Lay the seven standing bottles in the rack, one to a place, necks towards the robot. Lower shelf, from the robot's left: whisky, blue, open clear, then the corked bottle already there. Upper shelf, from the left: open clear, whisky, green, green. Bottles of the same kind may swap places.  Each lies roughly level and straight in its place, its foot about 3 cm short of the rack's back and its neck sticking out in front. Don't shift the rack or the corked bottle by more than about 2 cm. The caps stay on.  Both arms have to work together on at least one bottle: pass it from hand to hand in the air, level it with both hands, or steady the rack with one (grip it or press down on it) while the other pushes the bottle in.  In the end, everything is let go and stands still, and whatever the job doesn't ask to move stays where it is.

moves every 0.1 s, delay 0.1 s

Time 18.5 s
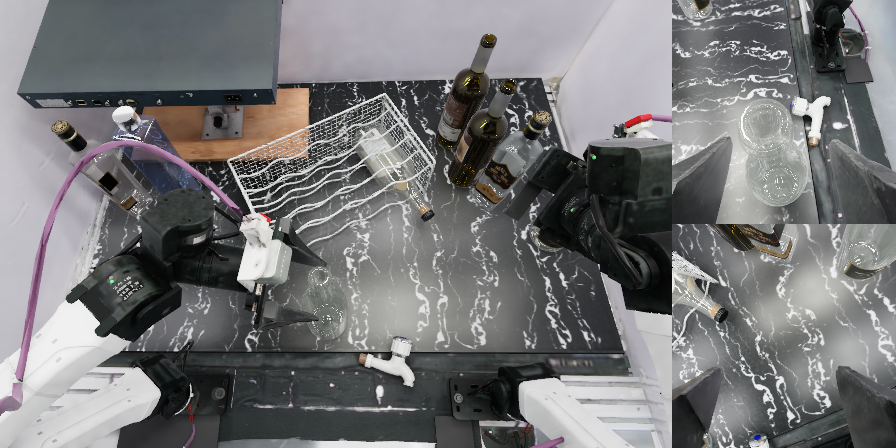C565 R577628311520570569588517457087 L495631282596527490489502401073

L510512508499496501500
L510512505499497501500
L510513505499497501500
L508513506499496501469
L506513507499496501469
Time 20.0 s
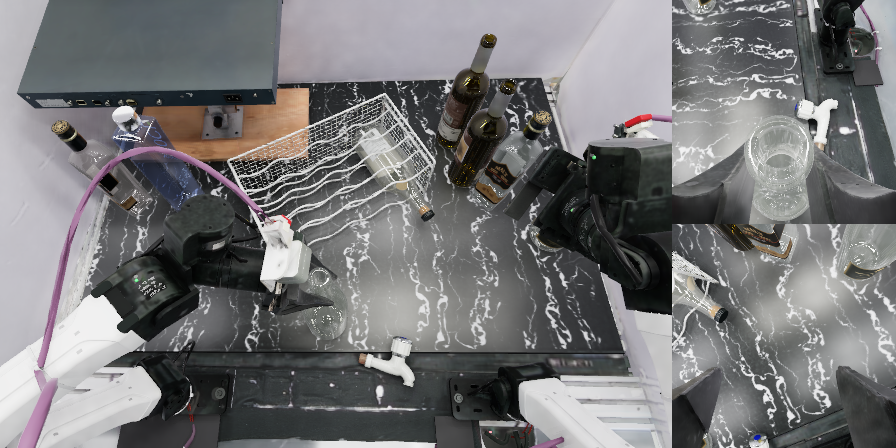C565 R577628311520570569588517457087 L499635283596528492492501400033

hold
L500499499500500500466
hold
hold
hold
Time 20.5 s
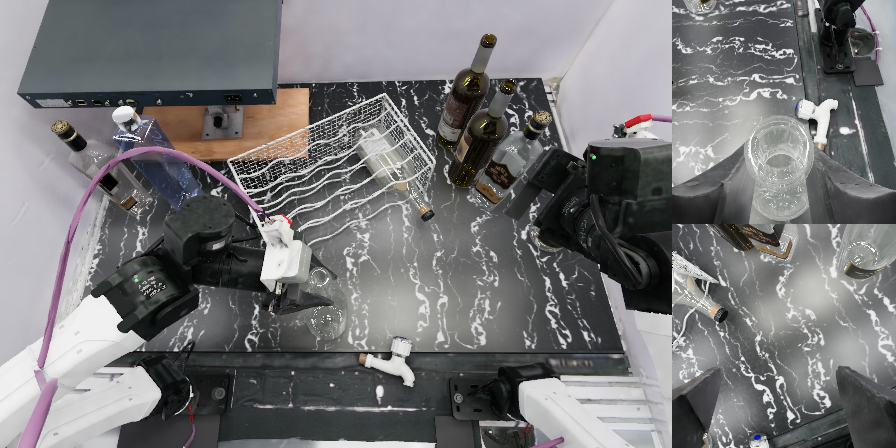C565 R577629311520570569588517457087 L499635283596529493492501400033

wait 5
L501494499502501498490
L502488499503502496490
L502485499504502495490
L502483499504503494490
L502477498504502494490
L502471498504502494490
L501459499505502495490
L500447500506501495490
L504433503511501493490
L509421506518501489490
L510427507519501486490
L510428507521501485490
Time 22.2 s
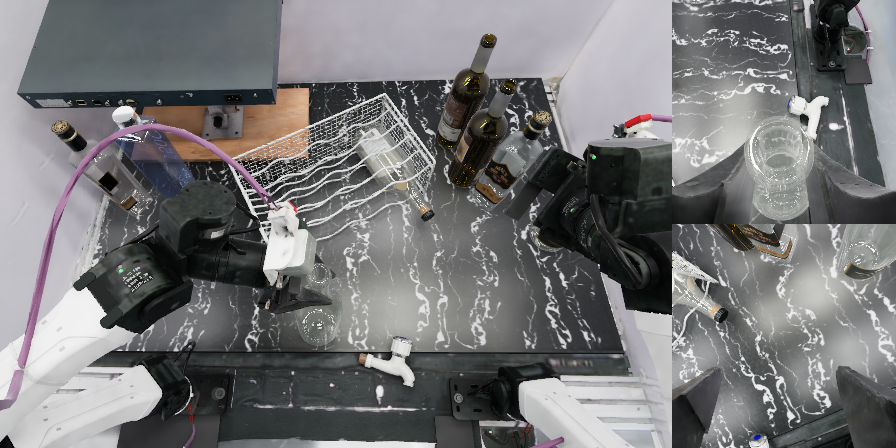C565 R577629311520570569588517457087 L499626283594533493492499400033

L514435508527501484490
L521434507533501483490
L528432506540501480490
L531428508544501477490
L525428513539500475490
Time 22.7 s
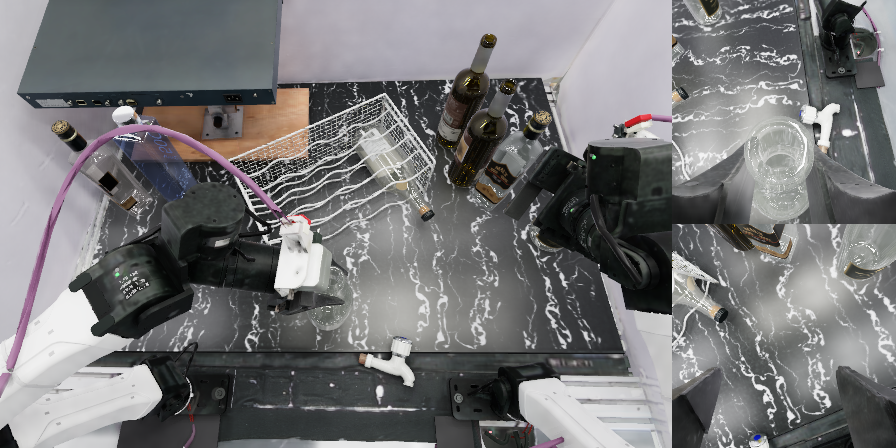C565 R577629311520570569588517457087 L504624280593535494489512401033

L518428517533499475490
L511431518527498476490
L517432514532498476490
L525431509538499474490
L524431509537500474490
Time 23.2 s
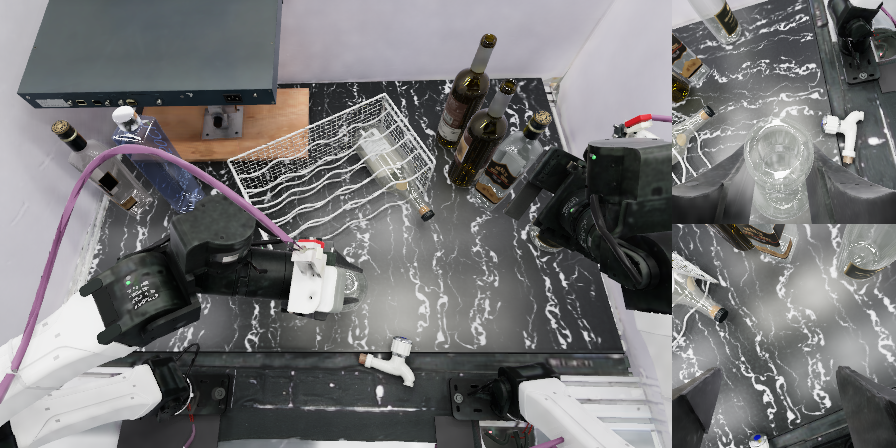C565 R577629311520570569588517457087 L508622280595532498489527404033

L528430508541500472490
L528431511543498471490
L523432513539497473490
L517431515533497473490
L509426516527497473490
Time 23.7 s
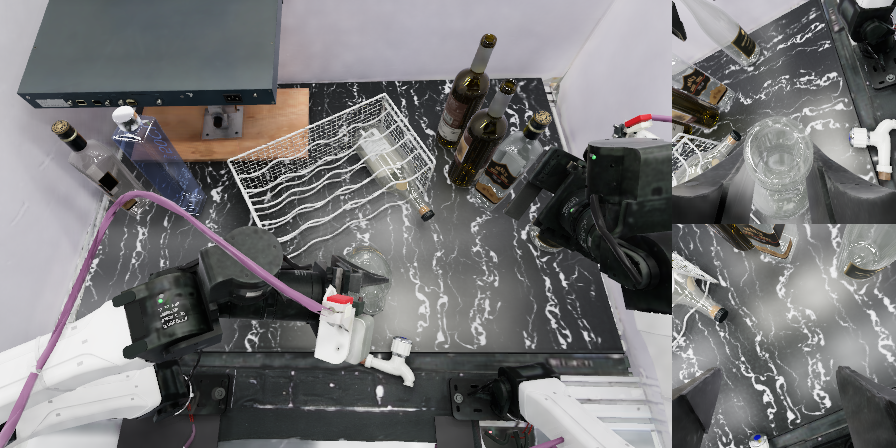C565 R577629311520570569588517457087 L516624277596529499485547413033

L505424516525497473490
L504425514524498474490
L504426513523498474490
L504427512522498474490
L512429508529498473490
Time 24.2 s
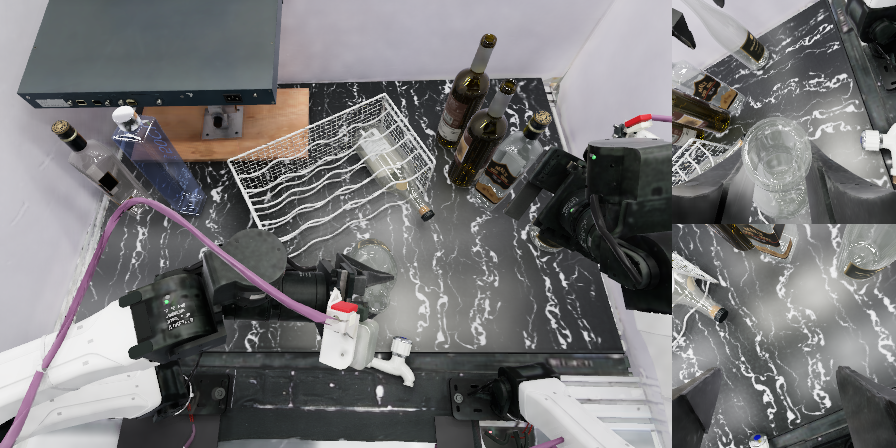C565 R577629311520570569588517457087 L517623278596527501486553416033

L520434504535498473490
L526442501539498474490
L530452497541498476490
L532466498540497479490
L532476501539495482490
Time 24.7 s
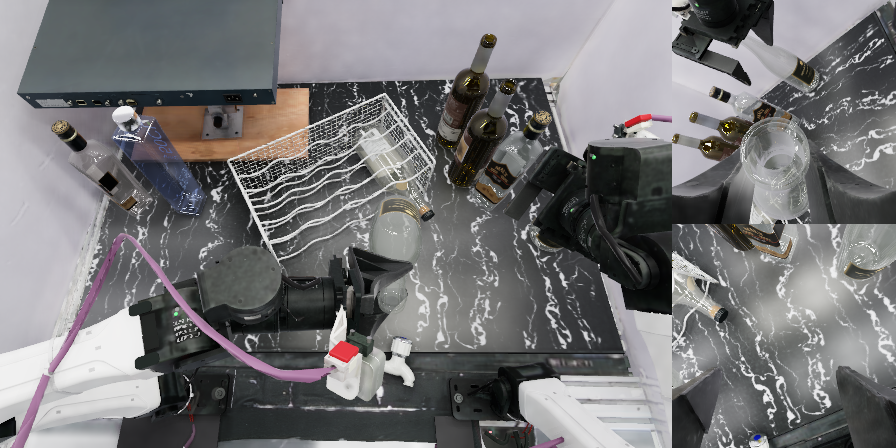C565 R577629311520570569588517457087 L523615278599512507495576436033

R498498498500500499500 L529482505539492483490
R495497496499500498500 L525480506539491482490
R484491493500496496500 L521476507539491481490
R476485491500494494500 L518472507539491480490
R468478489501491493500 L513468507536492480490
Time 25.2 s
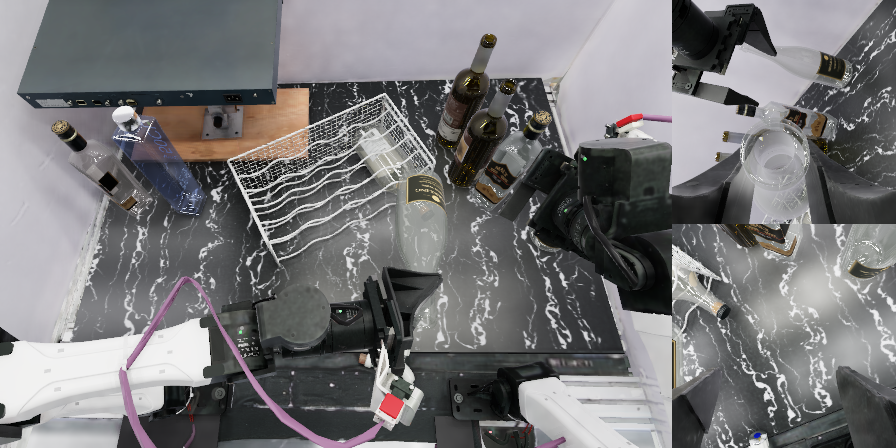C565 R573628311518570569590516460087 L533626279599509513496593463033

R467475488502491492500 L509467506534492481490
R471478488502493492500 L505466504530493482490
R471483487502493492500 L504467502528494482490
R472486488502493491500 L503470501526495483490
R469487488502492491500 L503474500525496485490
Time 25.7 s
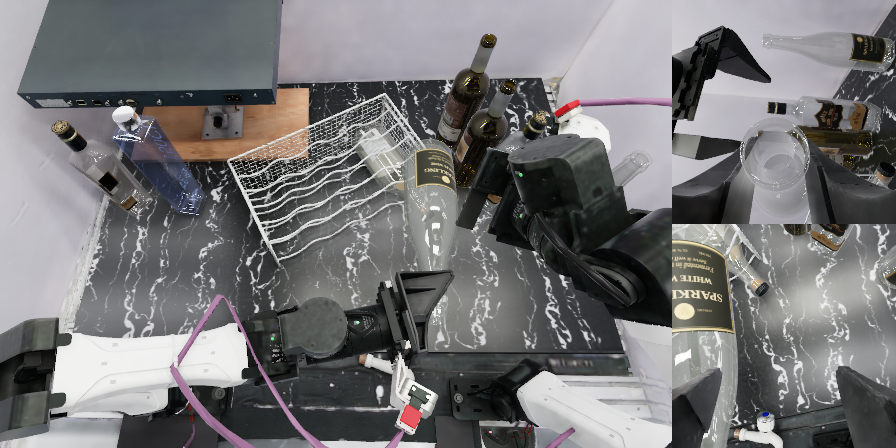C565 R556621309507568573597511480087 L538629282598502520501599487033

R482489491502496493500 L501473498521497486490
R481495492502496494500 L501475497521497486490
R479499493503495494500 L502476496522497486490
R478498494503495494500 L501477496522497487490
R482502495502495495500 L501481495520498488490
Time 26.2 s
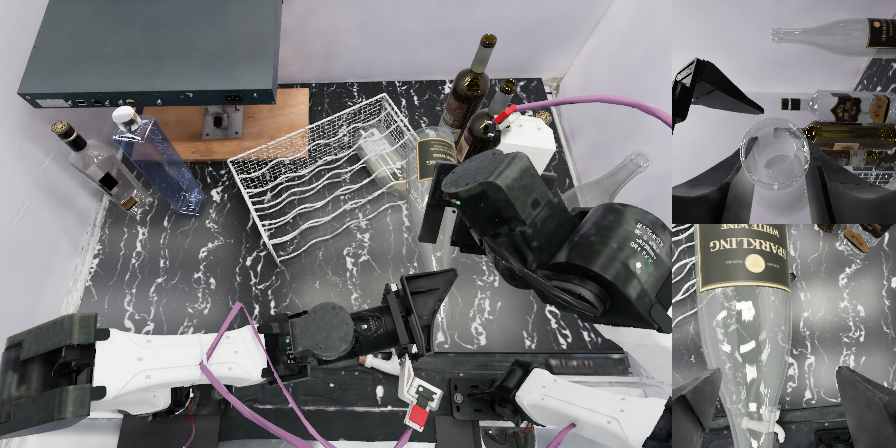C565 R543621306501567574600506493087 L540633284597497524502600501033

R492504499501498495500 L500481494517499489490
R500500499502500497500 L500482493513500490490
R502499500502501497500 L500484492510501491490
R503499500502501497500 L499485491508502492490
R503499500502501497500 L499486491508502492490
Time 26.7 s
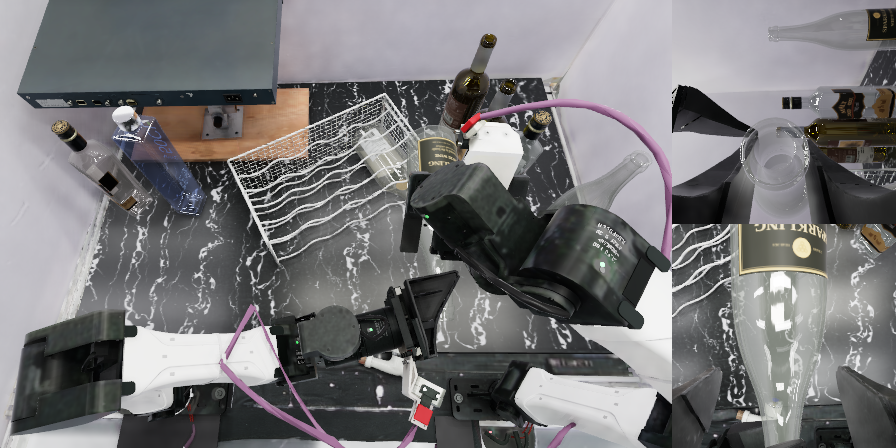C565 R538622305499568573600503498087 L542636285597498525501600507033

R503499500502501497500 L499487492507502493490
R503499500502501497500 L500489492507502493490
R503499500502501497500 L500490492506502494490
R504500500 L500493492506502495490
R503500500 L500494492505502495490
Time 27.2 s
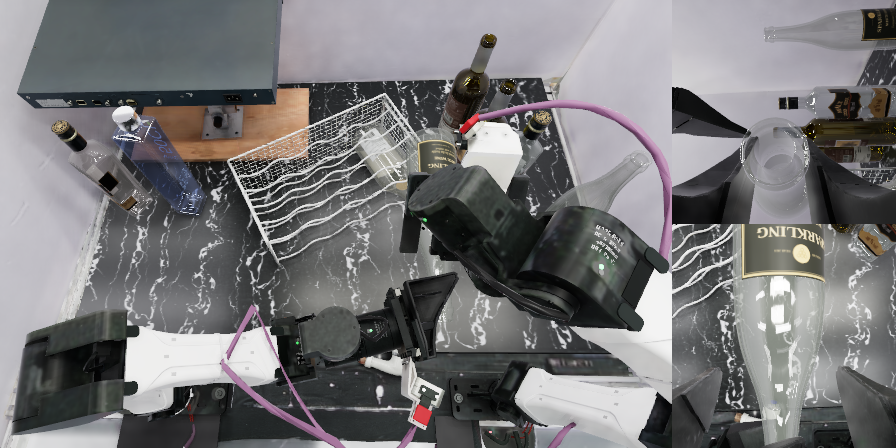C565 R538622305500566575600502498087 L541638285597499525500600506033

R503501500 L501496493505502496490
R502501499 L501498493504502496490
R501501499 L501499493504502497490
R501501498 L501500493504502497490
R501501499 L501500493504502498490
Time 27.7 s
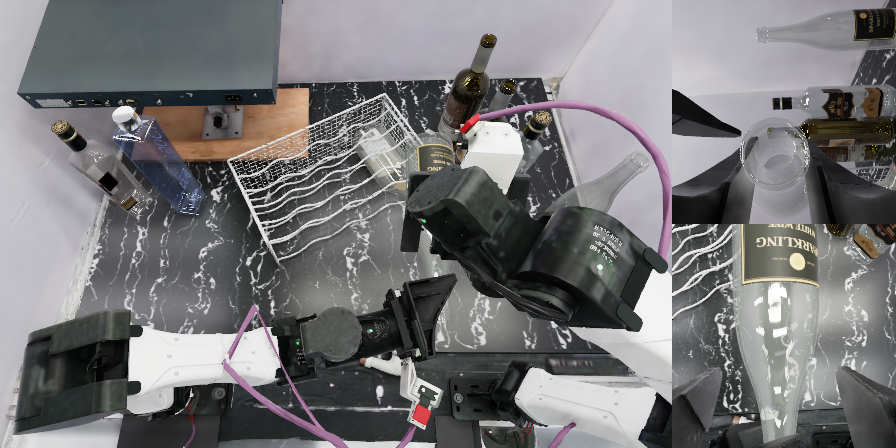C565 R539622306501566575600501497087 L541640285597501525498600505033

L501499493504502497490
L501498493504502497490
L501495493505502496490
L501493493505502495490
L501491493506502494490
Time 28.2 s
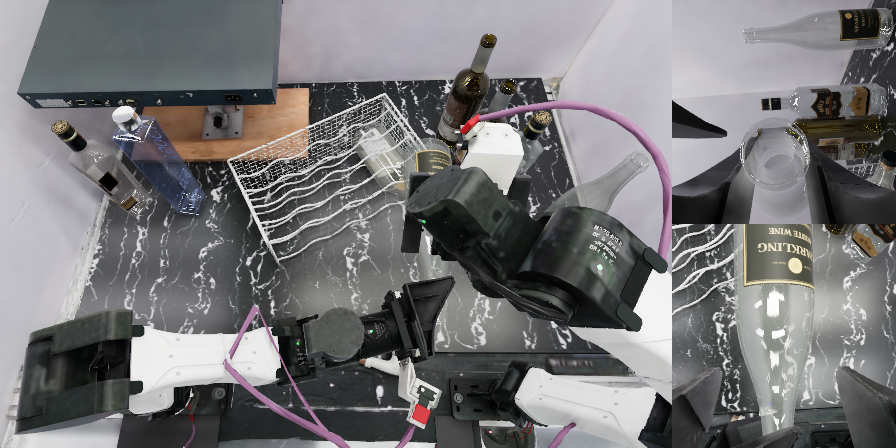C565 R539622305502566575600500497087 L541643285597505525494600503033

L501490493506502494490
L501489493506502494490
L501488493506502494490
L501486494506502493490
L500483495506502492490
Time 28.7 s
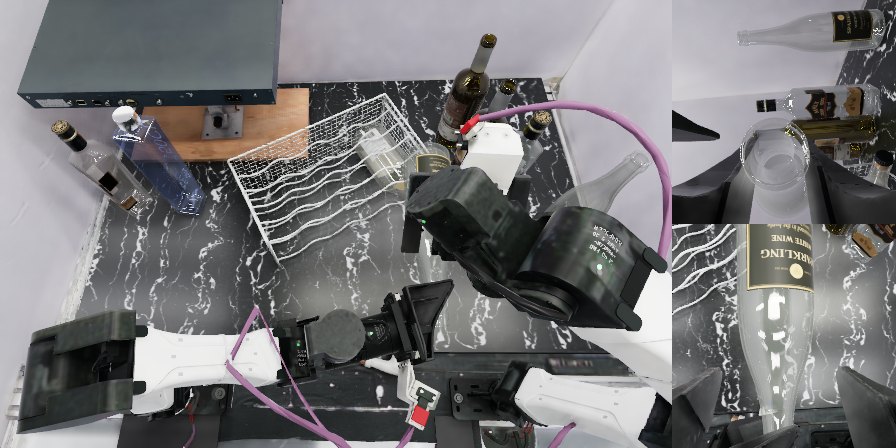C565 R539622305502566575600500497087 L541645284597507524492600503033

L500479498506501491490
L499476500505500491490
L500476500504500491490
L500481500502500493490
L500484500501500494490
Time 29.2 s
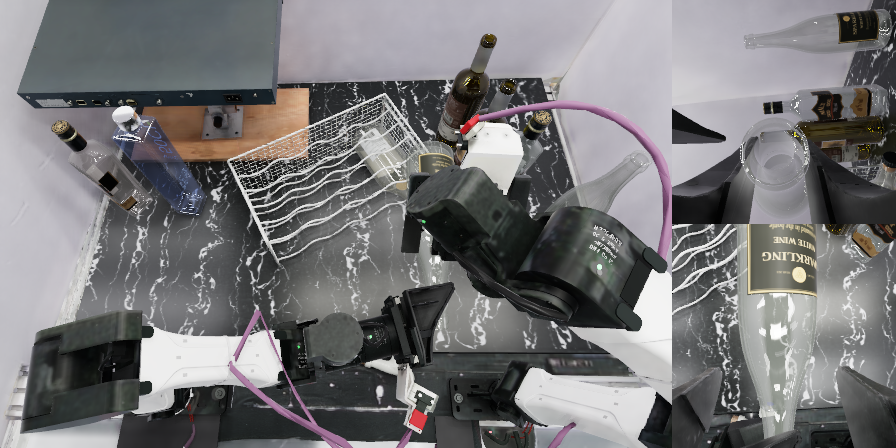C565 R539622305502566575600500497087 L541644283597504524494600508033

L500486500500500494490
L500486500500500494490
R498502501502501502500 L500487500500500494490
R497505503503501502500 L500487500500500495490
R497514504504501502500 L500487500500500495490
R497520505506501503500 L500488500500500495490
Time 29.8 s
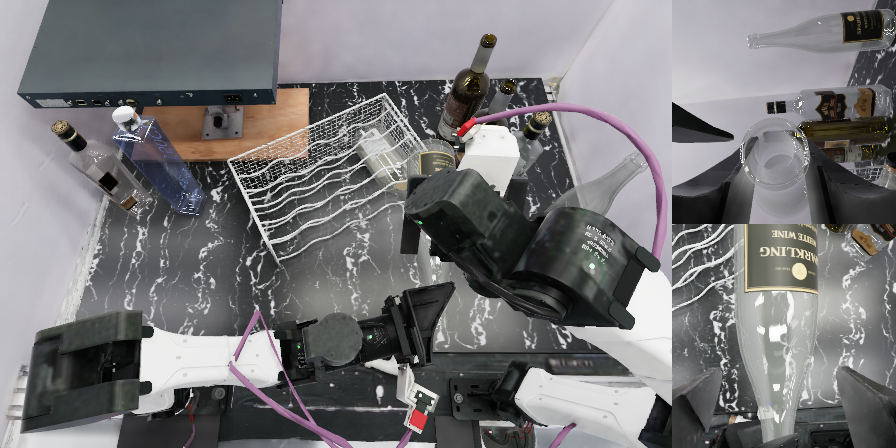C565 R539624306503567574600499497087 L541644283597503524495600508033

R497522507507500504500 L500488500500500495490
R496517509508499506500 L500488500500500495490
R494509511508499506500 L500488500500500495490
R495504514507499506500 L500488500500500495490
R496502515506500505500 L500488500500500495490
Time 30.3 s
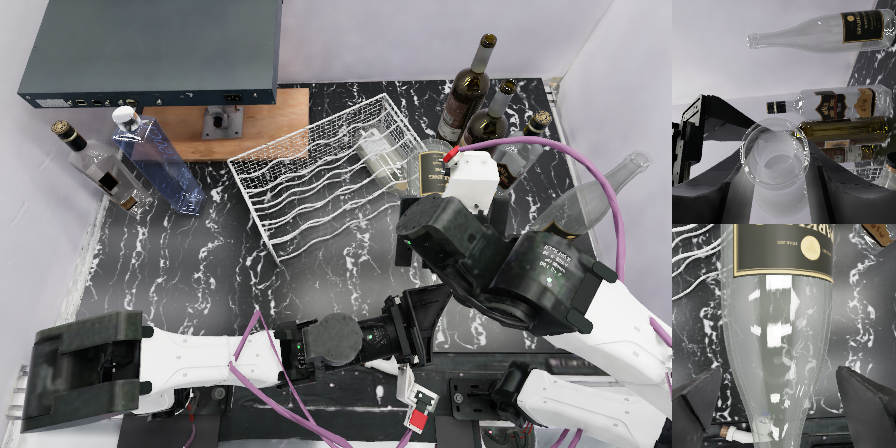C565 R539636306502566575600498499087 L541644283597503524495600508033

R498502515505500504500 L500488500500500495490
R498501512504500504500 L500488500500500495490
R498500510503499504500 L500488500501500495490
R499500509503500503500 L500488500501500495490
R501501508502500503500 L500488500501500496490
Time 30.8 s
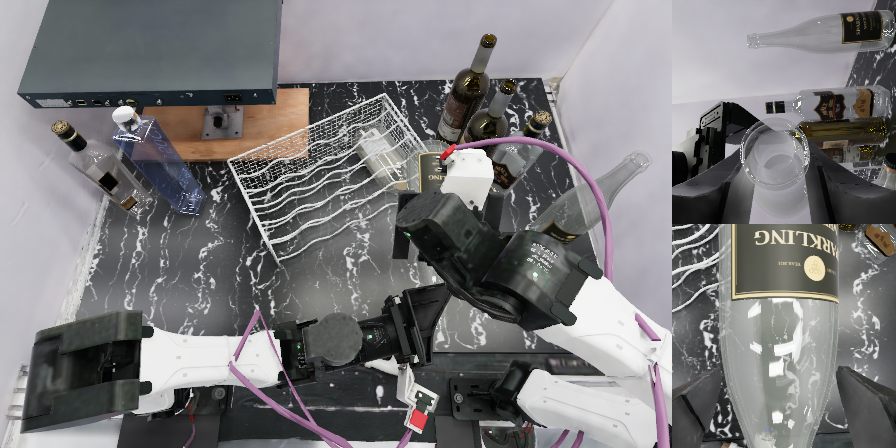C565 R539639310503565576600499497087 L541644283597503524495600507033

R502502507502501502500 L500488500501500496490
R502501506502501502500 L500489500501500496490
R500499505502500503500 L500489500501500496490
R499498504502500503500 L500489500501500496490
R499497503502500503500 L500489500501500496490
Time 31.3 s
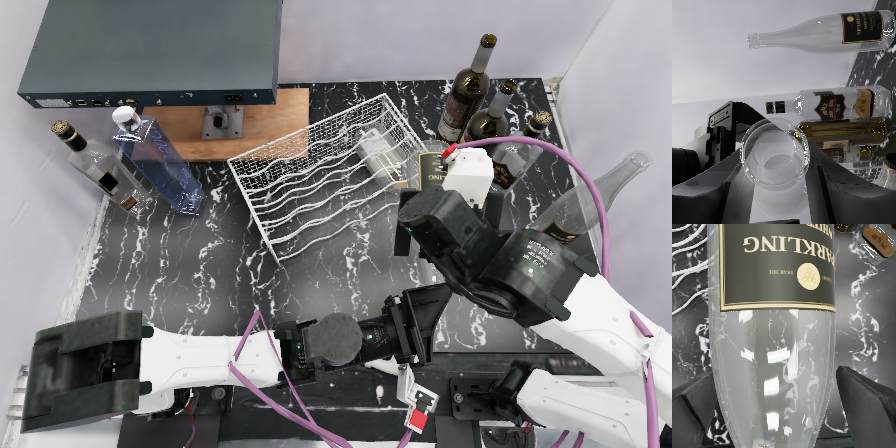C565 R540640311504565576600499496087 L541644283597503524495600507033

R498497502502499503500 L500489500501500496490
R499497502502499503500 L499490500501500496490
R499497502 L499491500501500496490
R500496501 L499492500501500497490
R499496501 L499492500501500497490
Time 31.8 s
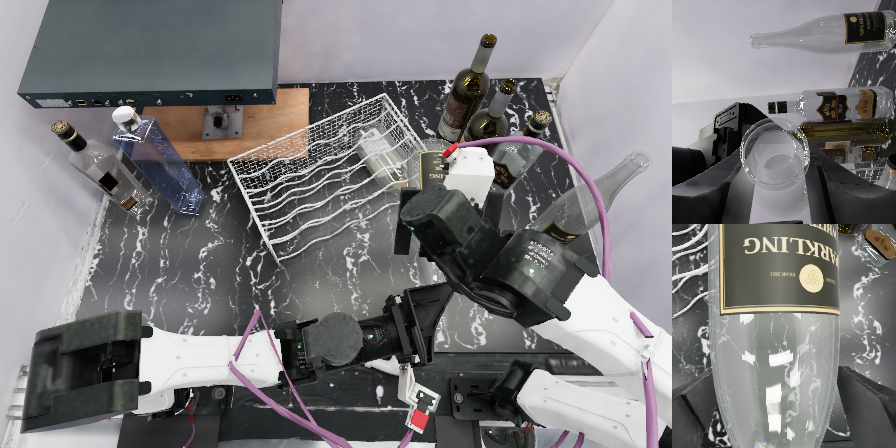C565 R540640312502564577600501496087 L542643283597502524496600507033

L499492500501500497490
R500501500500500500487 L499492500501500497490
R500501500499500499487 L499492500501500497490
R500501500499500499490 L499492500501500497490
L499492500501500497490
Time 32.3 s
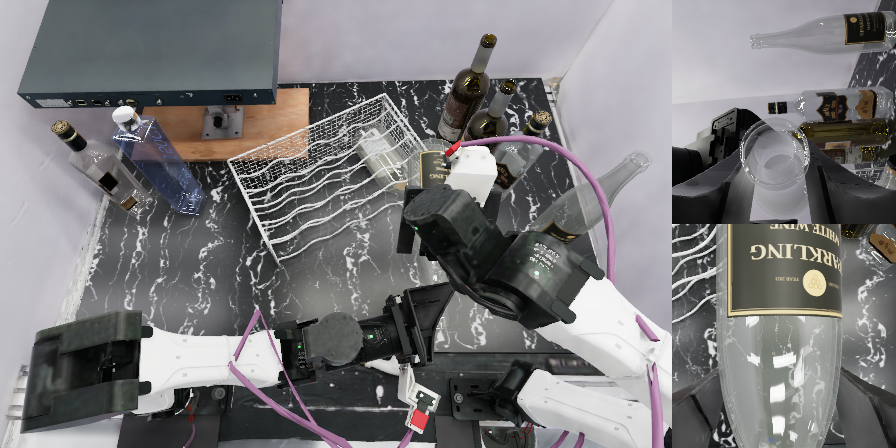C565 R539639312501563578600502497078 L542643283597502524496600507033

L499492500501500497490
L499492500501500497490
R501501500500501499460 L499492500501500497490
L499493500501500497490
L499492500501500497490
L499492500501500497490
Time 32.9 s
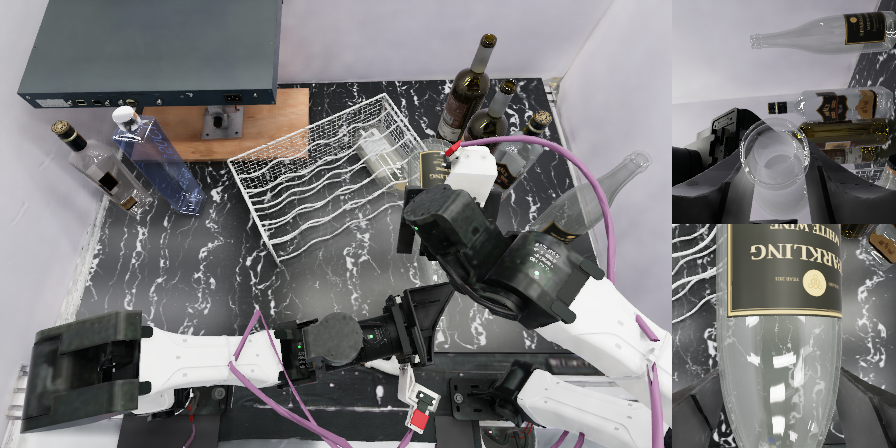C565 R539639312501563577600502497078 L542643283597502523496600507033

L499492500501500497490
L499493500501500497490
L499493500501500497490
L499493500501500497490
L499493500501500497490
L499493500501500497490
L499493500501500497490
L499493500501500497490
L499493500501500497490
R502500500 L499493500501500497490
R502500500 L499493500501500497490
L499492500501500497490
R502500500 L499493500501500497490
L499493500501500497490
R501495503502501500490 L499504500499500500490
R500491506504502502490 L499515500496499504490
R500489506505502502490 L499520500495499505490
R499488506505502503490 L499526501495499507490
R499488506505502503490 L499526501495499507490
R499488506505502503490 L499525501495499507490
R499490505504501502490 L499521501496499505490
R499492504503501502490 L499516501497499504490
R500495502502500501490 L499508501499499501490
R500498500501500500490 L499501501501499499490
R501499500 L499497501501499498490
R501501500500500499490 L499493501501499497490
L499493501501499497524
L499493501501499497524
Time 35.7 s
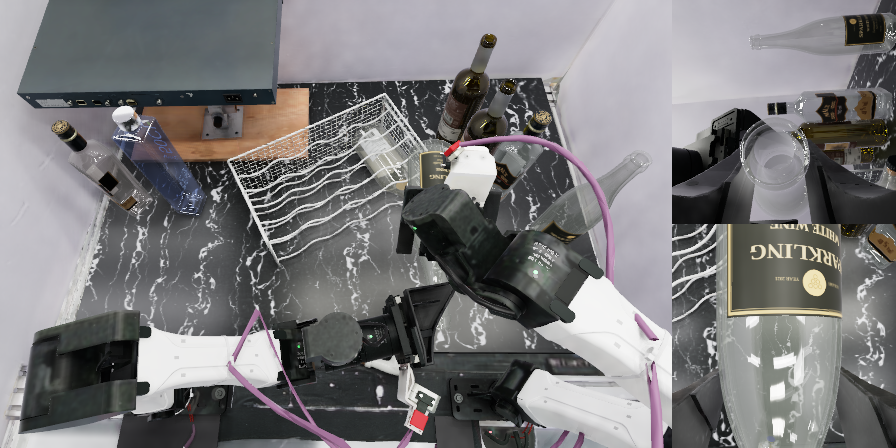C565 R539639312501563577600502497078 L542643283597502523496600507033

L499493501501499497523
R499496500 L502519504492499503500
R497491503504499504490 L503528506491499505500
R497491503504499503490 L503528506491499504500
R497491503504499503490 L503527506491499504500
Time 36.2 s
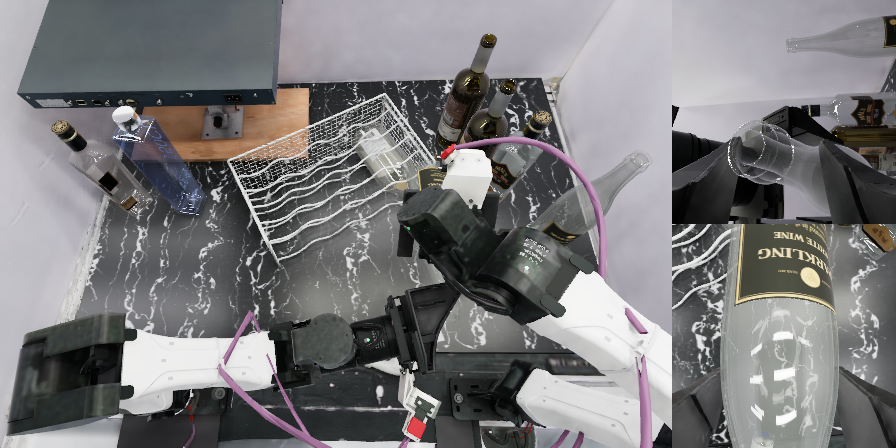C565 R540642311505566575600498496078 L541634281598493521504599516058

R497491503504499504490 L503526505491499504500
R497492503504499504490 L502526505492499505500
R496492503503500505490 L498527504493499507500
R495493503503500504490 L494527503494498508500
R495494503502500503490 L484528500495498509500
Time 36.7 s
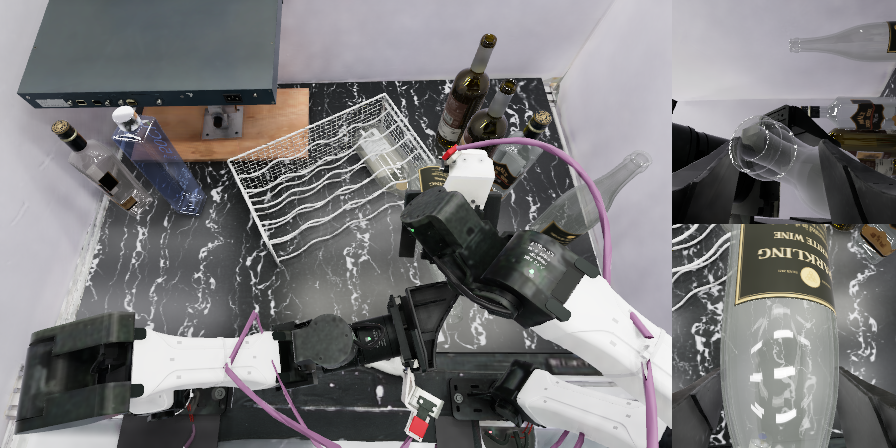C565 R540641311504565576600498497078 L542633282597489521508599513057

R496495503502500503490 L476530498496498510500
R496495503501500503490 L475530496496499510500
R496495502501500503490 L477526493496501509500
R496495502 L481526493496502509500
R497496502 L482530492496502511500
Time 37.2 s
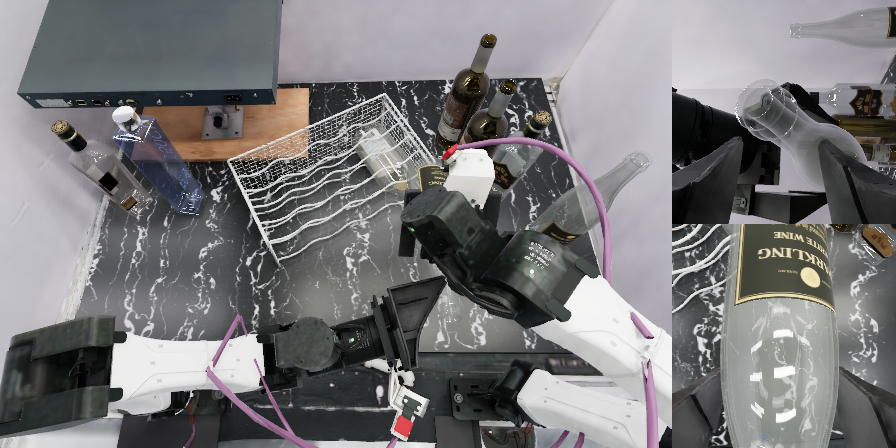C565 R540641311504565576600498497078 L535633282596488524509599512057

R497496502 L484532492496502511500
R497496501 L486531492496502511500
R498497501 L490533493496502512500
R499497501 L491533492496503512500
R499497501 L491533492496503512500
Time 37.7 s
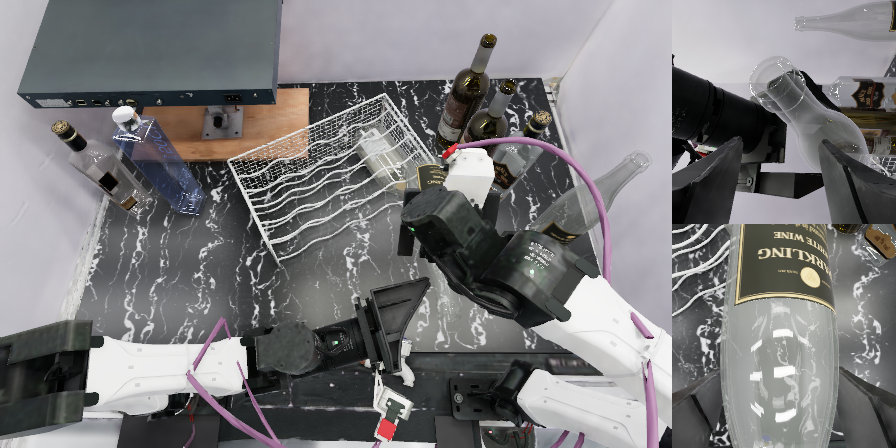C565 R540641312503564576600500497078 L531632281596487525510599512057

R499497501 L490534491496503512500
R499497501 L492535491496503512500
L495535492496503513500
L498536493496503513500
L499535493496503513500
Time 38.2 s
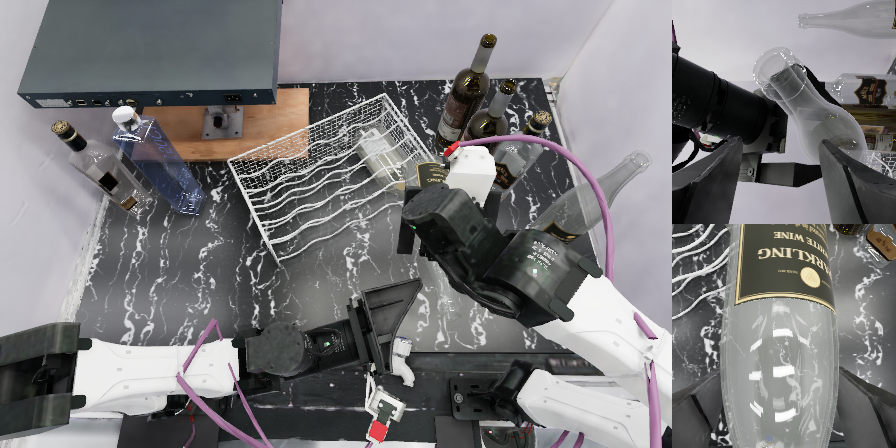C565 R539640312502564577600501497078 L528632281596486525511599512057

L499536493496503513500
L499536493496503513500
L500534493496503512500
L501528494497503511500
L502521495498502509500
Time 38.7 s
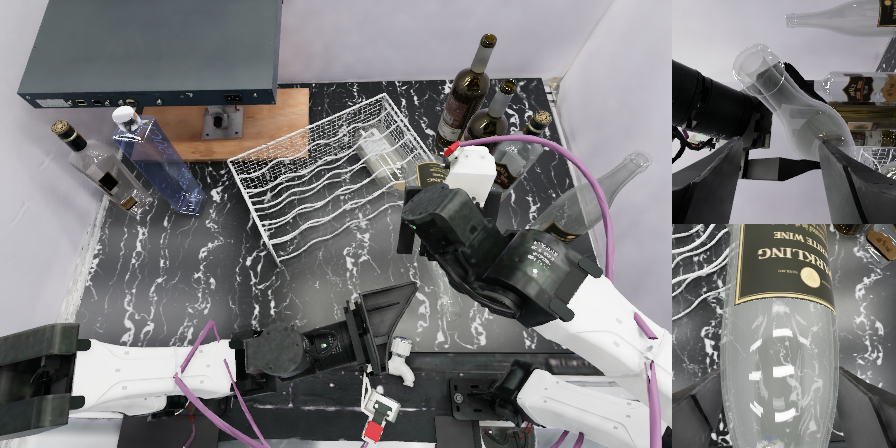C565 R539640312502564577600501497078 L527636281596491525507599510057

L502515496498502507500
L502510497499501505500
L502506497500501503500
L502503497
L501500498
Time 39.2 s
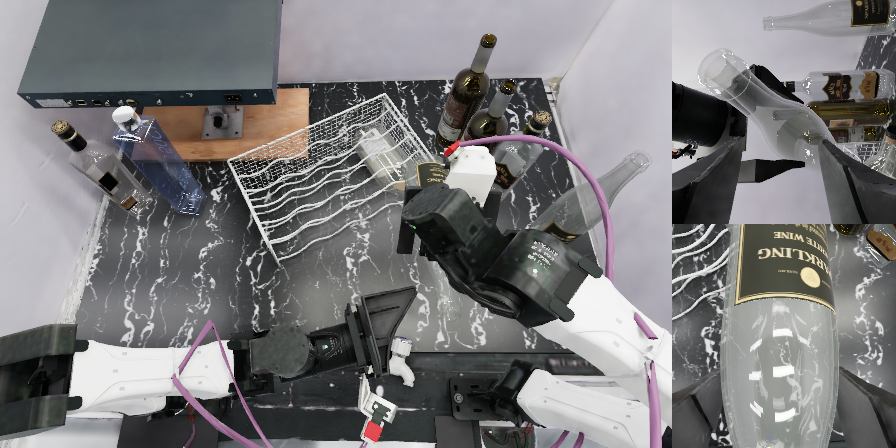C565 R539640312502564577600501497078 L527641280597498524499600508057

hold
hold
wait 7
L497502500497501500529
L494507500493502501529
L484512502487503501522
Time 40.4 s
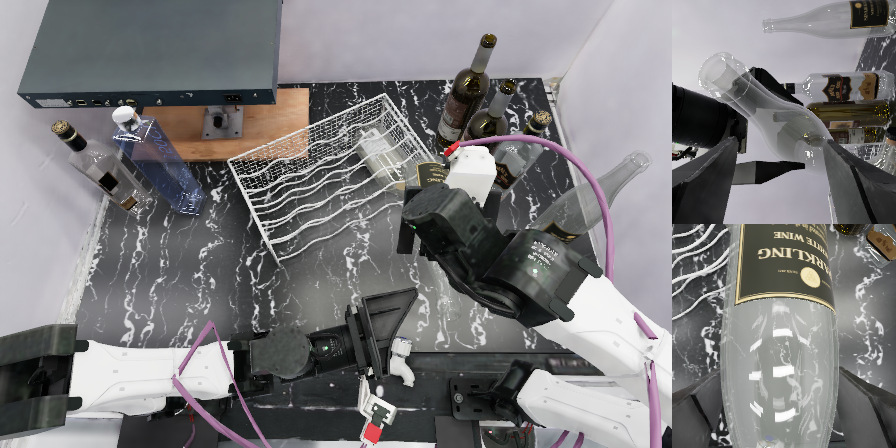C565 R539640312502564577600501497078 L527641279597499523499600508085

L475514503482503501500
R502501496502499499490 L465516510476501501500
R503501492503498498490 L460519515472500502500
R503501492503498498490 L471519513476500504500
R504505481506494497490 L471524513474500505500
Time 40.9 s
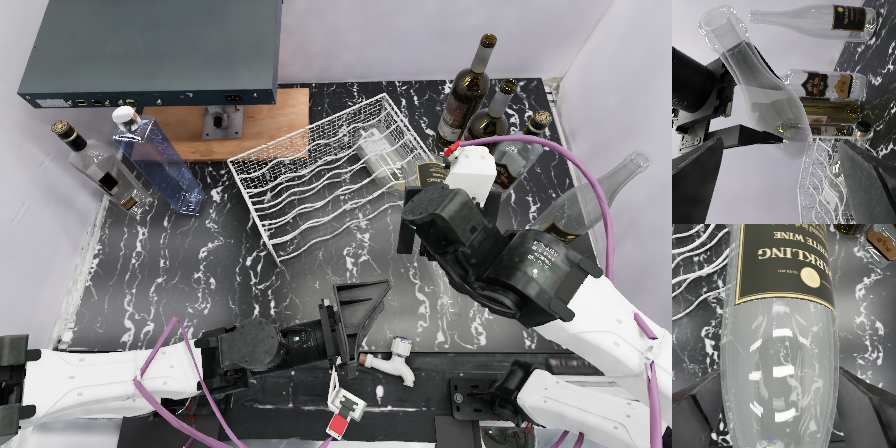C565 R539639311501564577600501498078 L515642282598501522502599488086

R504511471508491495490 L470528512472500506500
R501522466509487494490 L465530514470499506500
R498528467510485493490 L465527513471499505500
R497530475510487494490 L471525508473500505500
R495534483510488493490 L474528506473500506500
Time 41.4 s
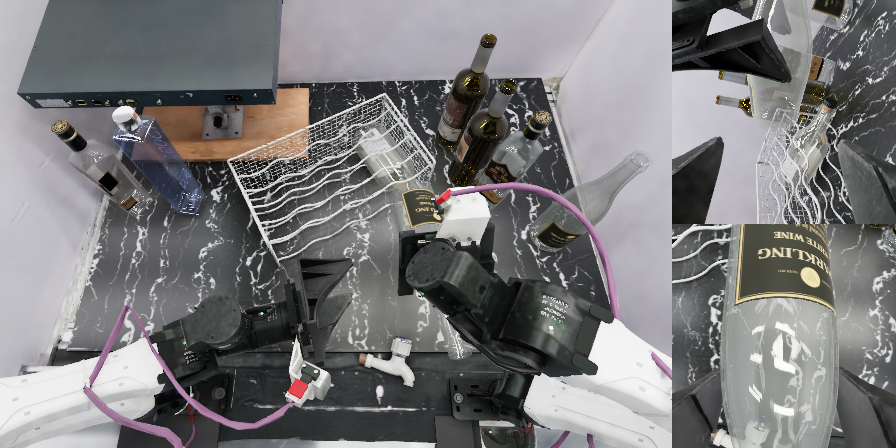C565 R536647298487560579599499517078 L503644288597506523503593464086

R493536488511488494490 L474529505473500506500
R492538491512488494490 L473528505473499505500
R496526496510492495490 L480524502478500505500
R495525502510494496490 L477525500476499504500
R493525509511495497490 L472526501472499504500
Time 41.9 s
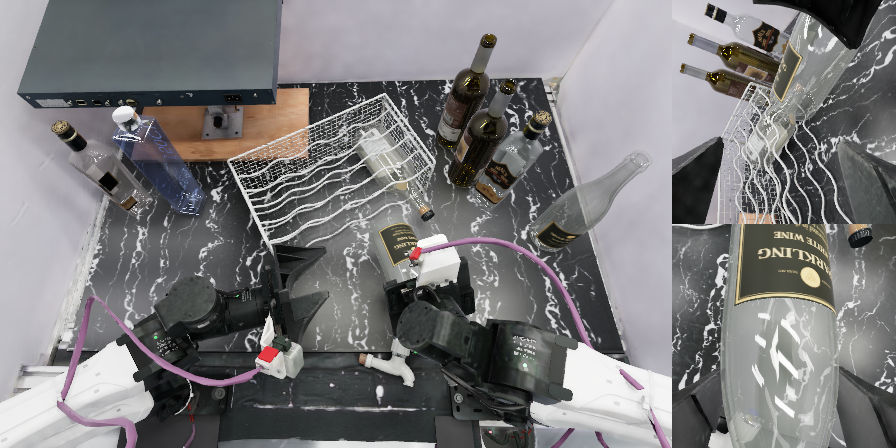C565 R533661293477558579594493532078 L495647291597511523503584447086

R492530513511496498490 L463524504469496503500
R495531514510496496490 L459523503467495502500
R495524516510497497490 L465521499468496501500
R494518517510498499490 L470518496470497501500
R496514516509499500490 L478512497477498500500
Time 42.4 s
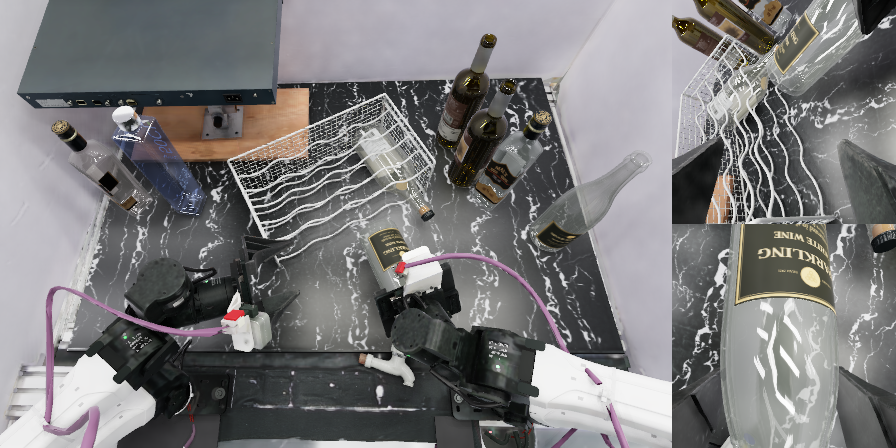C565 R531672296474552581592488537078 L481652295594519528510566425086

R497512515508499500490 L484505499484497500500
R499510513507499500490 L491497498490499499500
R499510511507499500490 L496494497494500500500
R499510509506498500490 L498493498495500500500
R499510507505498500490 L498492499496499500500
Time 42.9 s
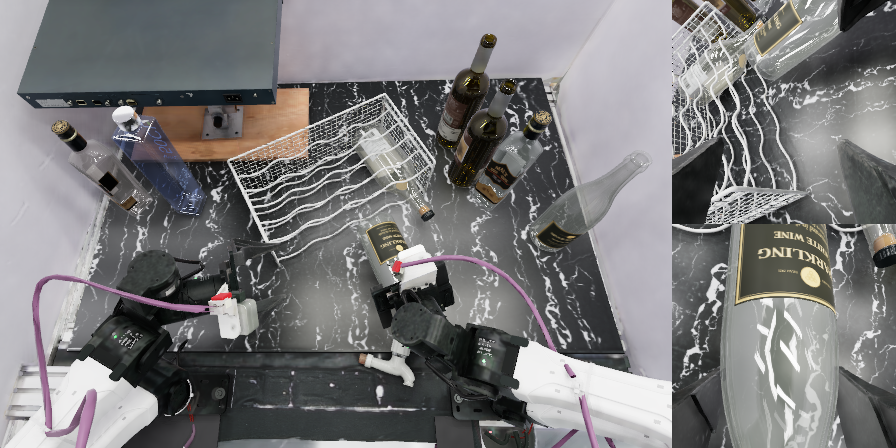C565 R530676300473547584592486537078 L477655295593523528510557419086

R500509507505498500490 L498492499496499499500
R500509506505498500490 L498492499497499499500
R499509505504497500490 L498493500
R499509505504497500490 L498497500
R500508505504497500490
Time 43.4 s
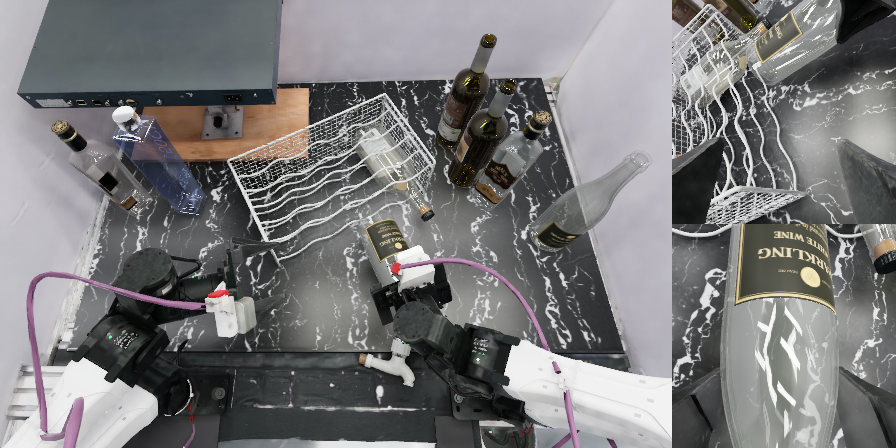C565 R530678302473544586592485536078 L477653295593522528511556418086

R499508504503497500490
R501509502502498500490
R502510500501498499490
R503509499
R503509499
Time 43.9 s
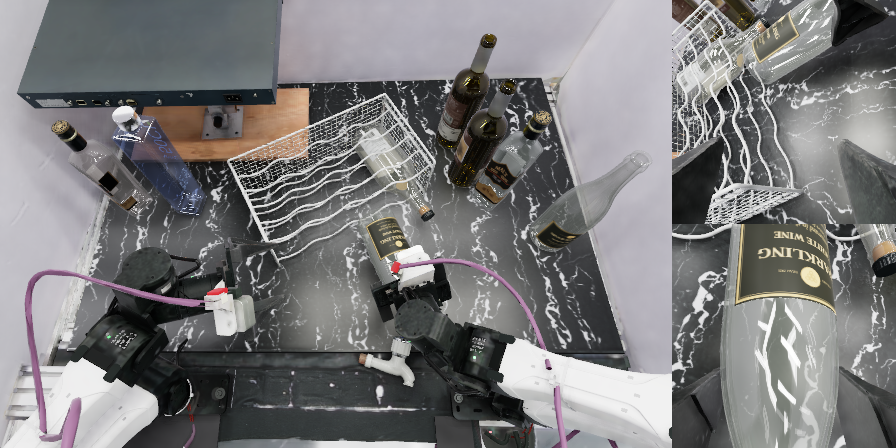C565 R531680304474543587592484536078 L477653295593523528511554417086

R502507499
R501506499
R500506498
R500506498
R500505498
